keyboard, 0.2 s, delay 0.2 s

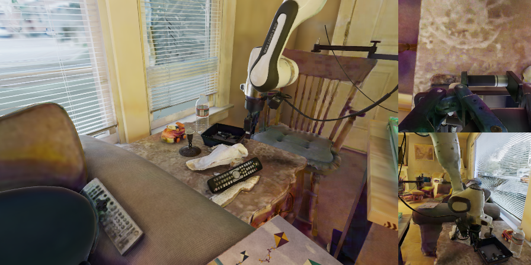R 217 400 861, -2 100 3, -49 1 -87, 50. Camera 476, 0 42 91, 100 -1 0

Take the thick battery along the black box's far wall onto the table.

> d11 f13 s6 l1 x40
